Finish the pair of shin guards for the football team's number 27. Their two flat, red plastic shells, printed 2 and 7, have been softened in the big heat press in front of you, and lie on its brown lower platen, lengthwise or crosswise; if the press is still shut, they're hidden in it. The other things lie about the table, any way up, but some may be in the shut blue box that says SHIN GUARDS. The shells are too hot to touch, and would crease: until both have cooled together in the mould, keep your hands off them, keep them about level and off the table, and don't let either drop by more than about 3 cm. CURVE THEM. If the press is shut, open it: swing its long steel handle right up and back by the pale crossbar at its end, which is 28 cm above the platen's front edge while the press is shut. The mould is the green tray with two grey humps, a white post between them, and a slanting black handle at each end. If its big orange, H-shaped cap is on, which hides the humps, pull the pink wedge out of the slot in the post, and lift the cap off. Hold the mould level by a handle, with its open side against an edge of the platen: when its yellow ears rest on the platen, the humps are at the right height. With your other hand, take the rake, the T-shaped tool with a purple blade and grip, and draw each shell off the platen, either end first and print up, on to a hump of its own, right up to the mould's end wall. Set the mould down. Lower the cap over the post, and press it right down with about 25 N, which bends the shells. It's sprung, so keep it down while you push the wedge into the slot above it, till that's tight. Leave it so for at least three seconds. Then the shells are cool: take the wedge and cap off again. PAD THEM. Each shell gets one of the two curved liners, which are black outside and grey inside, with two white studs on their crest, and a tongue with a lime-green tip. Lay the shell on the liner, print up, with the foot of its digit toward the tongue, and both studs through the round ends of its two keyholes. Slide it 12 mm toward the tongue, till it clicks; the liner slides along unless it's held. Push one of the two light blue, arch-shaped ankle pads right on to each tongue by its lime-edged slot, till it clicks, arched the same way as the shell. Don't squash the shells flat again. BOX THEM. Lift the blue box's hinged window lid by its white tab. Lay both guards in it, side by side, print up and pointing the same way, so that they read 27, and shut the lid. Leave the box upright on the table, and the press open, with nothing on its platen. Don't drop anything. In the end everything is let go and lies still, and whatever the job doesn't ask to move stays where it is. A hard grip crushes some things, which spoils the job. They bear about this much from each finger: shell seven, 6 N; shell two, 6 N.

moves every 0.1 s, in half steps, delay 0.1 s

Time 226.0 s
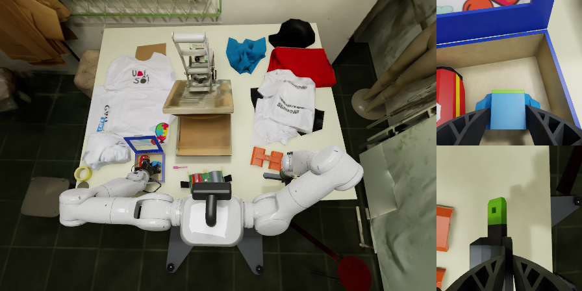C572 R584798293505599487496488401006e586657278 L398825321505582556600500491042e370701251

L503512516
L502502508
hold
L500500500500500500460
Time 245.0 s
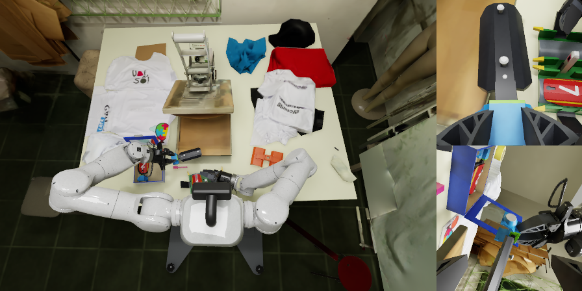C572 R474791304404509528481408467071e586727301 L438787320559579515524500403030e379675262

R489514487496498468500
R487512489498498468500
R487514487498498470500e483468519
R489514487498498470500e481472519
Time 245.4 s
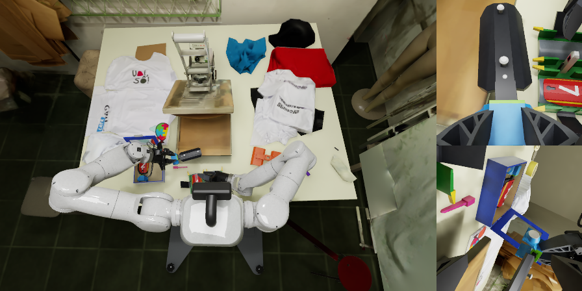C572 R472795302410533527459414469071e584721304 L438787320559579515524500403030e379675262

R490504491456516496500
R492494498417534521500
R500496504404546531500
R500494508404548531500
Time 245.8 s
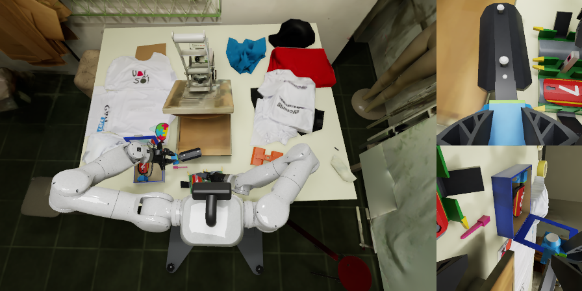C572 R471796300412540525464409521071e589724299 L438787320559579515524500403030e379675262

R500496504404546529500
R500496506404546529500
R500496504404546529500
R500496504406544529500
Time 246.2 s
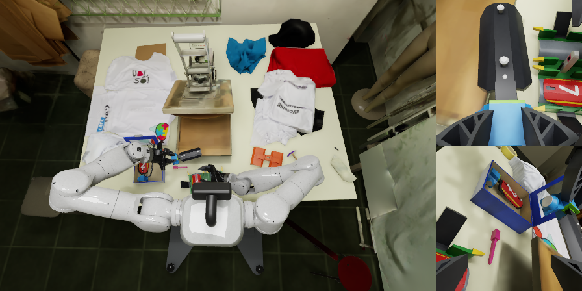C572 R471796300412541525499446584071e596731290 L438787320559579515524500403030e379675262

R500498504406544529500
R500500504404544529500
R500500504404544529500
R502500504406544527500
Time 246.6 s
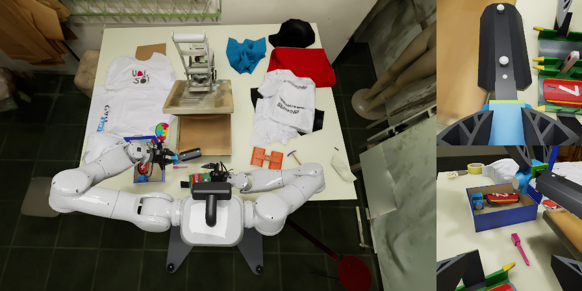C572 R471795300412540525534517592071e599735284 L438787320559579515524500403030e379675262

R502500502404544527500
R500500502404544529500
R500500502406544529500
R500502502404544529500
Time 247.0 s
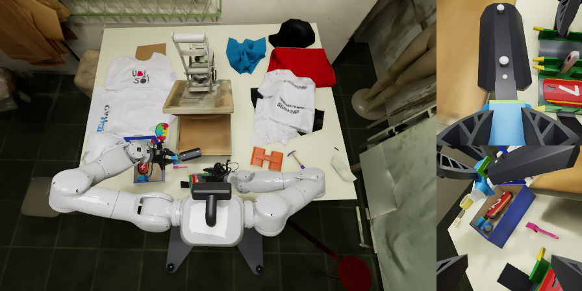C572 R471795300412540525547577543071e600737280 L438787320559579515524500403030e379675262

R496510498444526501500
R492520496486506471500
R483510489498498466500
R483510487498496466500
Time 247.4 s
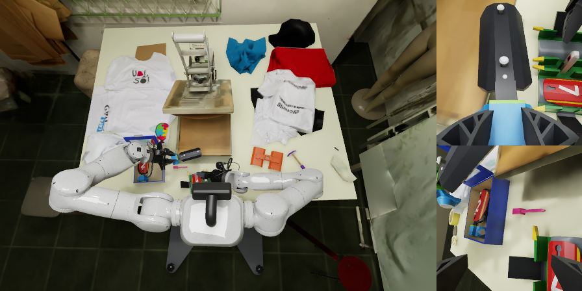C572 R471800300422557525561578515071e597740282 L438787320559579515524500403030e379675262

R483512487498496466500
R481510489498496466500
R479510489496498466500
R480510491498498468500
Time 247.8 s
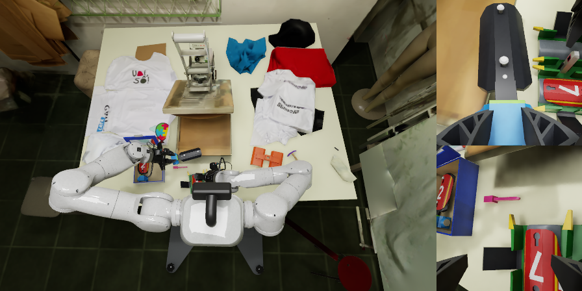C572 R469804297440577522580558514071e587743291 L438787320559579515524500403030e379675262

R484504495499498482500
R484506495499498482500e450500533
R490512495497498476500e438502537
R484508493499496478500
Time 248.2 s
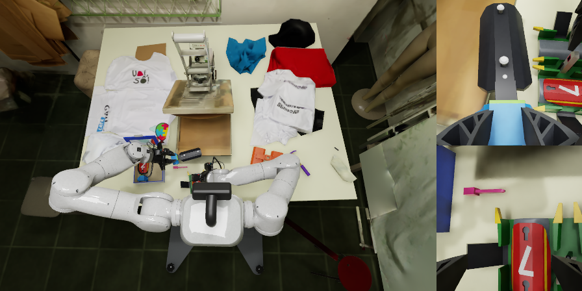C572 R467806296454587520589544514071e575745299 L438787320559579515524500403030e379675262

R488508495499498480500
R488508495499500482500
R488508495499500482500
R488506495499498484500e448484527
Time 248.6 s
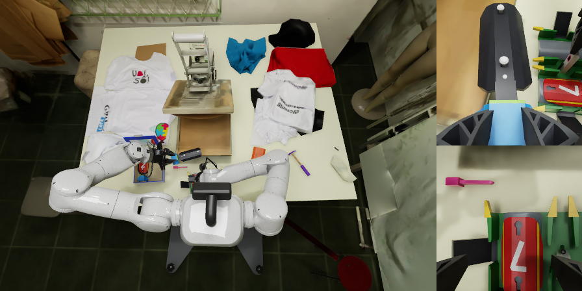C572 R467809295468593519594530514071e564744304 L438787320559579515524500403030e379675262

R488504497499498486500e452474529
R494506500499498486500
R494508498499498488500
R494506498499500488500
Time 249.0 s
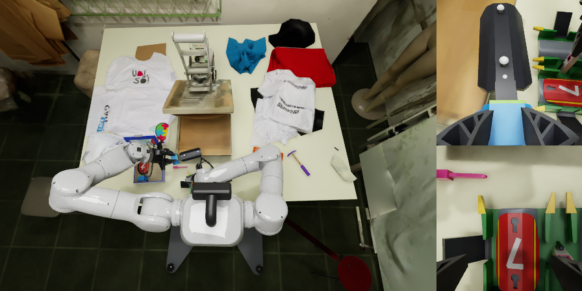C572 R465810294477596517597521514071e555741308 L438787320559579515524500403030e379675262

R494504496499500490500e457464524
R492504498501498490500e456454528
R496504504502498492500
R496504498500498492500
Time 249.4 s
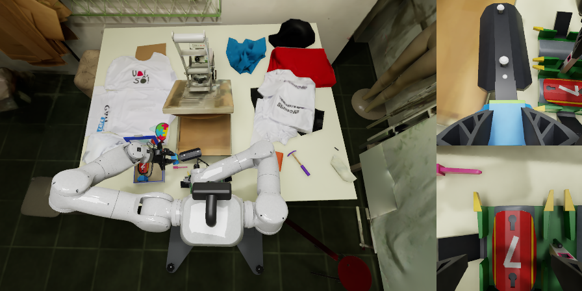C572 R465811294484597517598514514071e548736312 L438787320559579515524500403030e379675262

R496506498499500490500e465470514
R494506496499498490500e457460518
R494504502503498490500
R494506498501500490500
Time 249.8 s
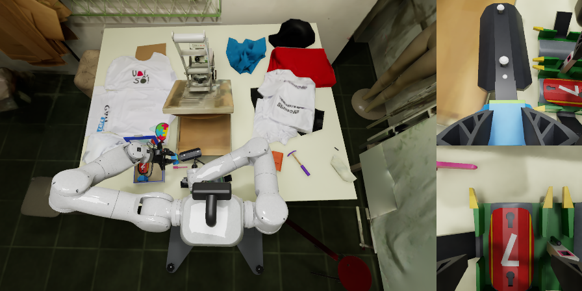C572 R464812293491598516599507515071e541731314 L438787320559579515524500403030e379675262

R494506496499500490500e460470508
R494506496499498490500e456460508
R496502504502498494500
hold
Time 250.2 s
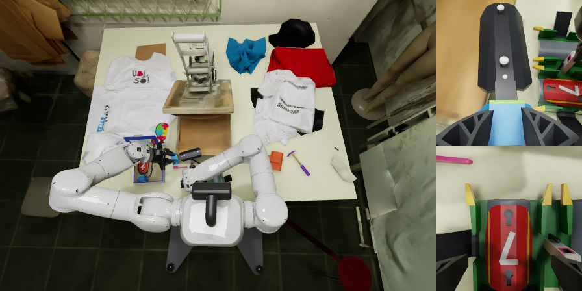C572 R464813292497599516599500515071e535727314 L438787320559579515524500403030e379675262

Re494490502
Re494490502
hold
hold
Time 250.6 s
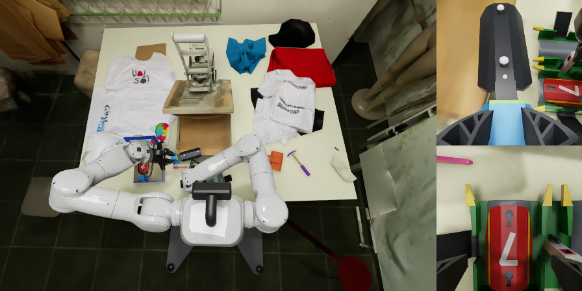C572 R464813293497599516599500515071e534726315 L438787320559579515524500403030e379675262

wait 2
R500512498
R500524498502500500500
R500530496
R500530494502500500500e480494499
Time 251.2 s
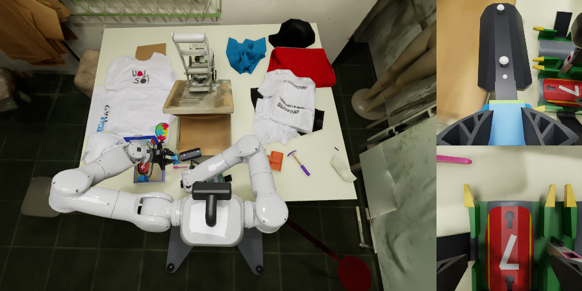C572 R464817292497599517599500515071e533726314 L438787320559579515524500403030e379675262

R500530496504500500500e478492499
R502528502
R502524500
R502526498502500500500
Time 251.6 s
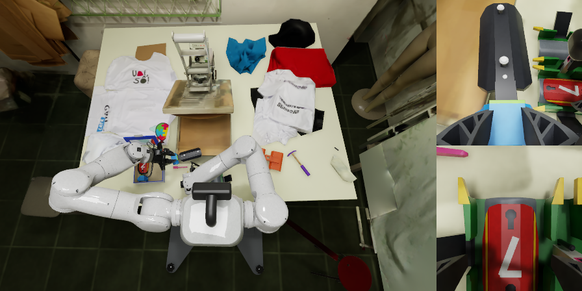C572 R464822292497598519599500515071e530727313 L438787320559579515524500403030e379675262

R500528498504500500500
R500532496504500500500
R500532498504500500500
R502530498504500500500
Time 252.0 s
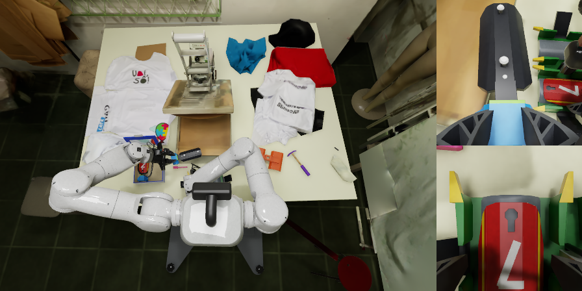C572 R464828292497598522599500515071e529730312 L438787320559579515524500403030e379675262

R500530498504500500500
R500526498
R500514498
R500504498
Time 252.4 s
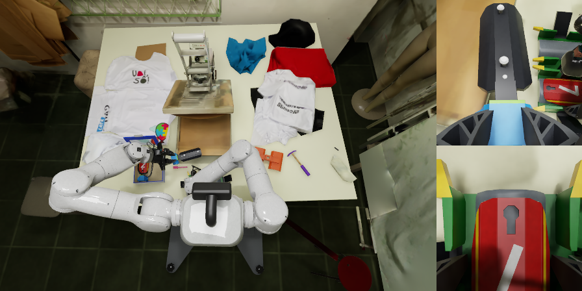C572 R464833292497597523599500515071e527732311 L438787320559579515524500403030e379675262

R500500498502500500495
R500500498502500500495
R500500498500500500495
R500500498500500500495
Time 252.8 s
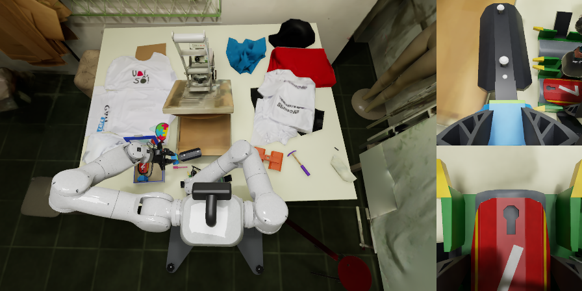C572 R464833292497597524599500514066e527732311 L438787320559579515524500403030e379675262

R500500498500500500495
R500500498500500500495
R500500498500500500495
R500500500500500500495
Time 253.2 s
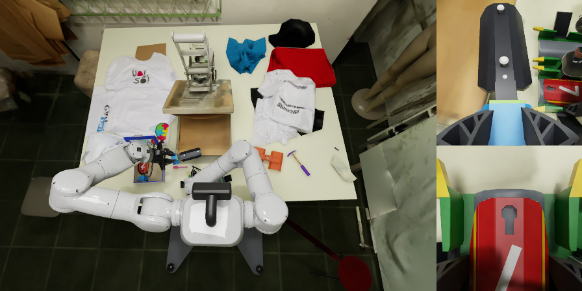C572 R464833292497597524599500514063e527732311 L438787320559579515524500403030e379675262

R500500500500500500509
hold
hold
hold
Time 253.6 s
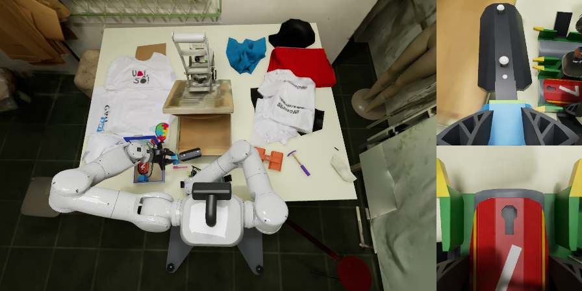C572 R464833292497597524599500514063e527731311 L438787320559579515524500403030e379675262

R500480500498500500500
R500462500496500500500
R498430506490498499500
R500410508486498499500
R492406534498488508500
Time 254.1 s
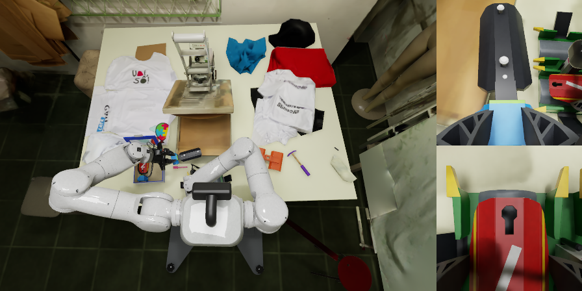C572 R464821291498599517599500516063e531726314 L438787320559579515524500403030e379675262

R491416554507476514500
R498454540507484510500
R501484518504498504500
hold
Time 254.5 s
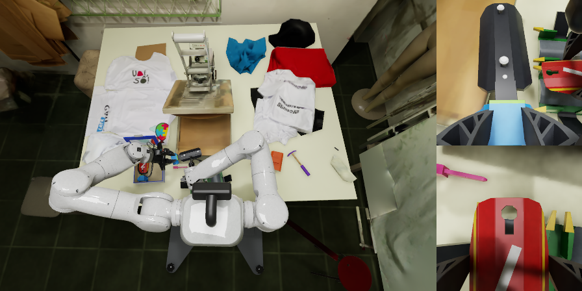C572 R463811297489598519596505526063e537718317 L438787320559579515524500403030e379675262

hold
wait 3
R498494502502492500500e498484502
R494482500506470502500e490446505
R498474494506448502500e480406505
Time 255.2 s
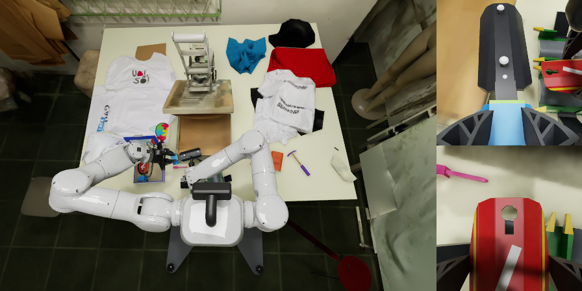C572 R462809297486597520594506535063e536713317 L438787320559579515524500403030e379675262

R519476487504442496500e476386497
R537482486503450490500e477394489
R535490490501468490500e483428489
R518496497500488494500e490468493
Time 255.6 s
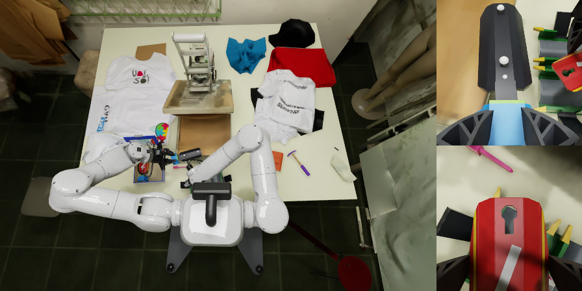C572 R467805294484597515577503564063e533696316 L438787320559579515524500403030e379675262

R506500500
hold
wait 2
R492494504500494502500e500494498
R471476512501480510500e508480496
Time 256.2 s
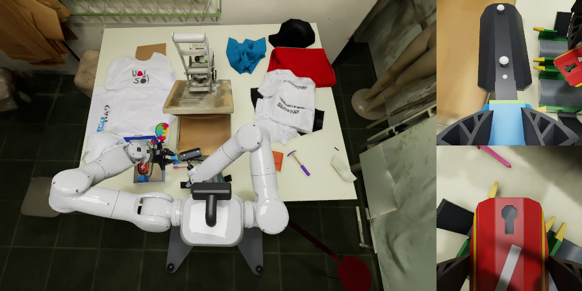C572 R467805294484598514575503566063e533692315 L438787320559579515524500403030e379675262

R451452525503464518500e520460495
R444428533503452520500e529444490
R454412533505446516500e535434484
R476408533508444508500e537432478
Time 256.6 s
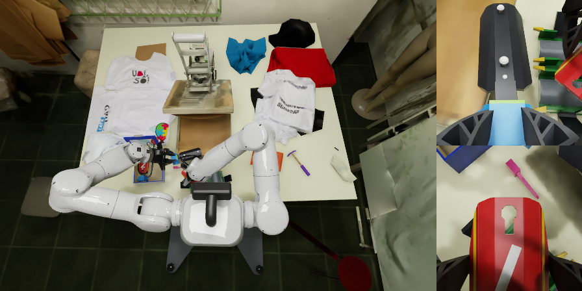C572 R457792298468595507548510587063e537683313 L438787320559579515524500403030e379675262

R500412528508448500500e537434476
R517422527508458494500e536442474
R523438523508470492500e527456477
R517460517506482494500e517472485
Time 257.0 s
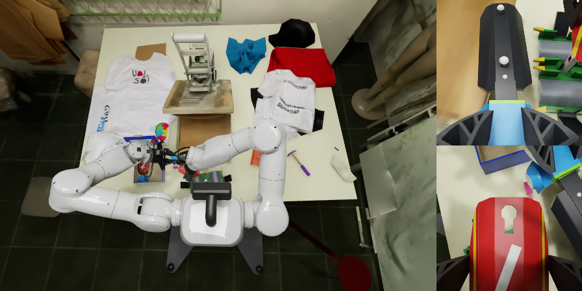C572 R460777303470595501517504598063e543672309 L438787320559579515524500403030e379675262

R506482508502494498500e508488494
R500494504
hold
hold
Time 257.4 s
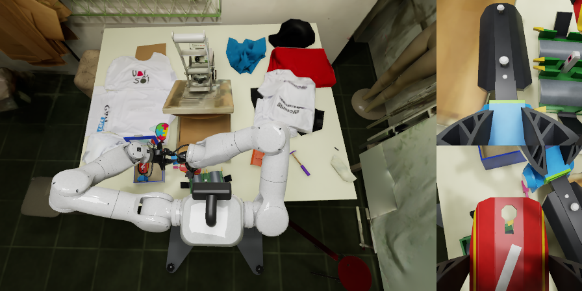C572 R461775304471596501514503599063e544670308 L438787320559579515524500403030e379675262

hold
R496498504502498502500e500500500
R487500511502494504500e500506504
R477500521500490508500e500512508
R472504530499486510500e499520510
R476508541502482508500e499524512
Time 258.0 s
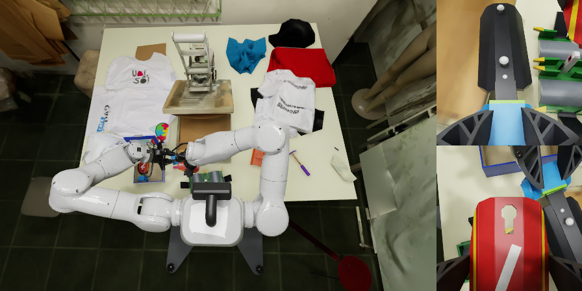C572 R457775307466594500506503600063e544672309 L438787320559579515524500403030e379675262

R481512545502478506500e501528514
R491518548502478504500e501530514
R503522550502478500500e501530514
R515526551502480496500e501528512
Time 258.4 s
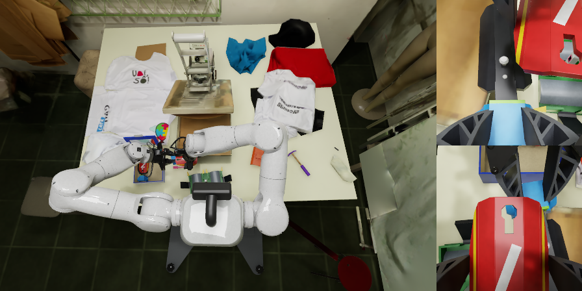C572 R455778317464593495488501599063e544677312 L438787320559579515524500403030e379675262

R521526547502482494500e501526510
R526526540502484492500e501524510
R524520531502490492500e500518508
R515514519500494494500e500512504
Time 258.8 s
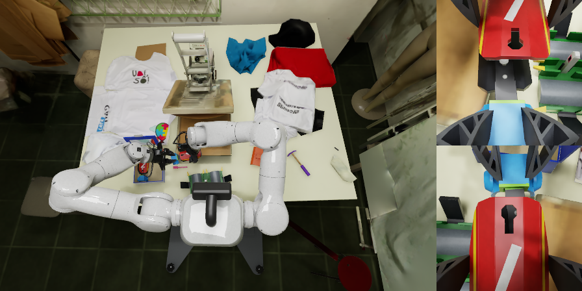C572 R460782325470595493477500597063e545681313 L438787320559579515524500403030e379675262

R508508508e500506502
R502504502
hold
hold
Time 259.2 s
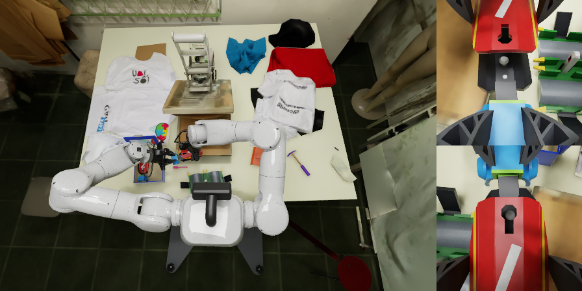C572 R460783326471596493476500597063e545683314 L438787320559579515524500403030e379675262

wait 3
R500512500500498502500
R500522504502494502500
R502524506502494500500
R500520504502494500500
R500516502
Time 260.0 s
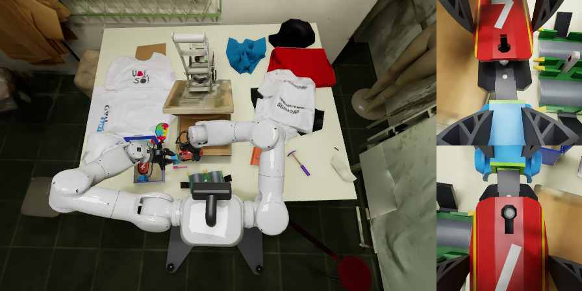C572 R460787327471595493471498596063e544684314 L438787320559579515524500403030e379675262

R500510500
hold
R498506500
R500510500
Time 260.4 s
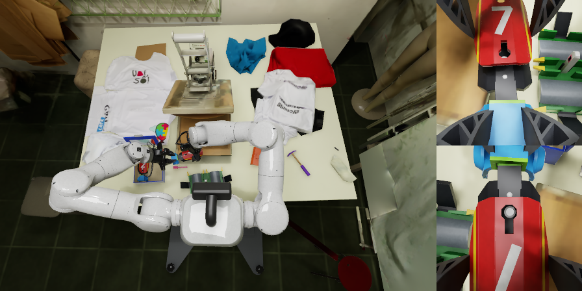C572 R460788327471595493471498596063e543685315 L438787320559579515524500403030e379675262

R500514500
R500514502
R500510500
R500508500
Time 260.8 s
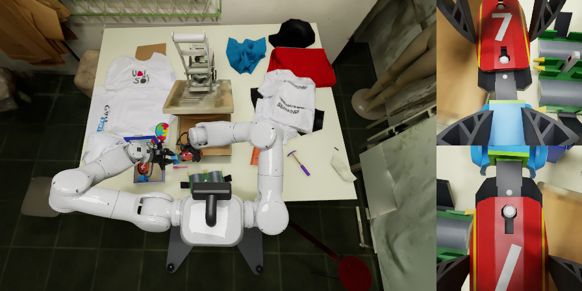C572 R460791327471595493471498596063e543687315 L438787320559579515524500403030e379675262

R500510500
R500510500
R500506500
hold
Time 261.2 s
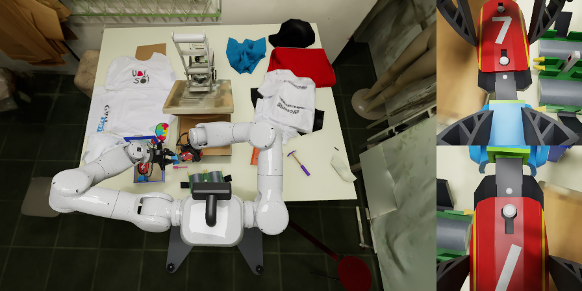C572 R460792327471595493471498596063e542687315 L438787320559580515524500403030e379675262

R498502500
R494502498
R492502498
R494500498
R492498498
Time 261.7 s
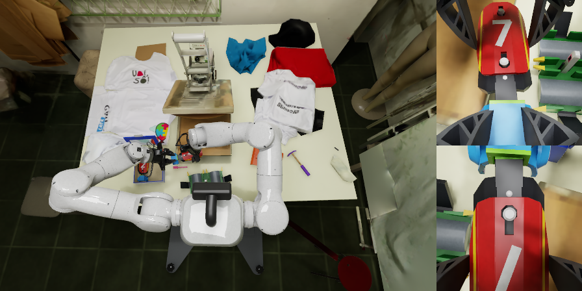C572 R459793327471595493471498596063e541688315 L438787320559580515524500403030e379675262

R492498498
R490498495
R490498495
R490498495
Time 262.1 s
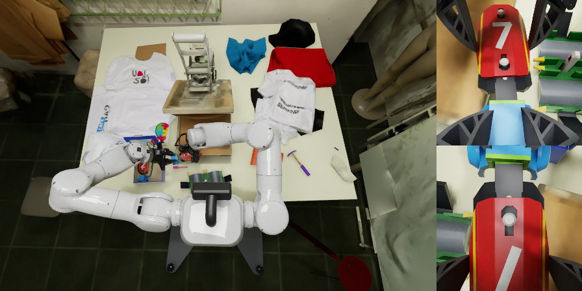C572 R458792327471595493471498596063e541688315 L438787320559579515524500403030e379675262

R488498495
R488498495
R490498497
R494498498
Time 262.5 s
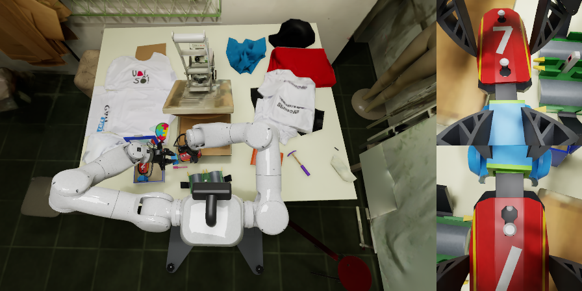C572 R457792326471595493471498596063e540688315 L438787320559579515524500403030e379675262

R496498498
hold
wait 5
R498500500500500500514
R498500500500500500514
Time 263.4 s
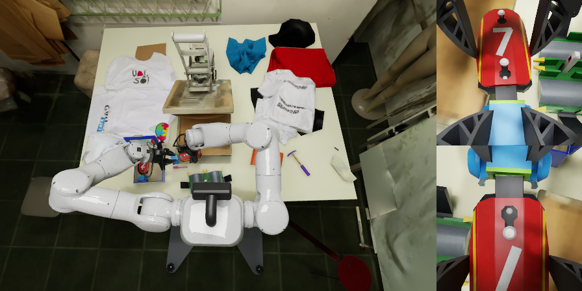C572 R456792326471595493471498596068e539688315 L438787320559579515524500403030e379675262

R502502502500500500509
R504502502
R526460501
R548420503
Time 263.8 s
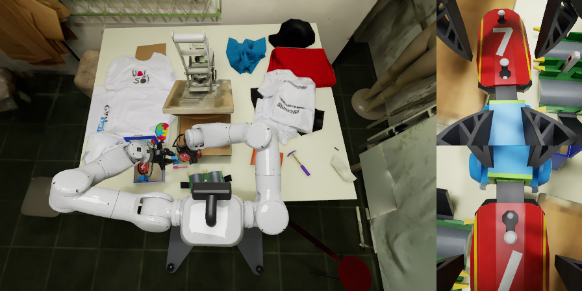C572 R458790325471595492471499596077e541686315 L438787320559579515524500403030e379675262

R542432504
R532472498
R531492490
R532492494
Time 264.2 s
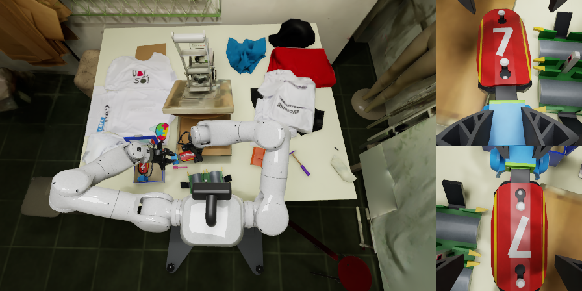C572 R465781324471595492471499596077e549680313 L438787320559579515524500403030e379675262

R530492496
R530492496
R530492496
R530492496
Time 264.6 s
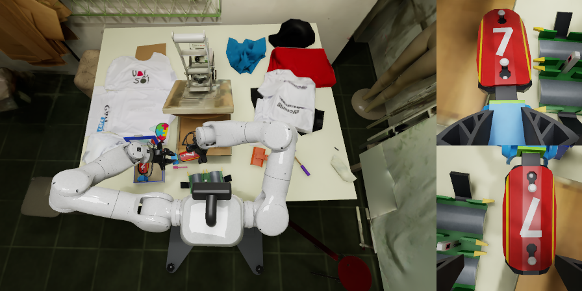C572 R471780323471595492471499596077e554678311 L438787320559579515524500403030e379675262

R518496497
R518496497
R524494495
R530492496
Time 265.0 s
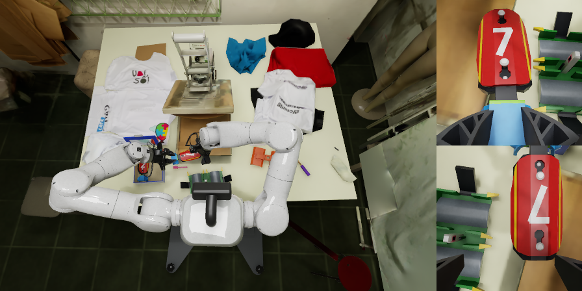C572 R475779322471595493471499596077e558677310 L438787320559579515524500403030e379675262

R530492494
R530494494
R530494494
R530492494
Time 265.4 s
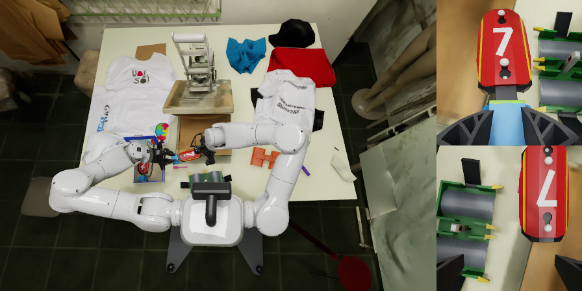C572 R481778320471595493471498596077e564675308 L438787320559579515524500403030e379675262

R528492494
R520496495
R518496495
R520494495
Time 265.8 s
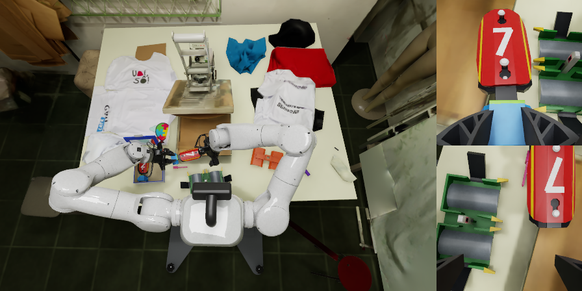C572 R485777319471595493471499596077e568674306 L438787320559579515524500403030e379675262

R522494497
R520496497
R518496497
R516496497
